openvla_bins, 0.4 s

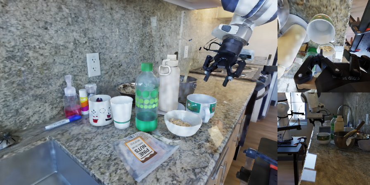R 291 -39 609, -42 91 3, 62 31 -72, 70. Camera 330, 0 -95 -32

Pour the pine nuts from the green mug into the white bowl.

128 129 128 127 128 128 201
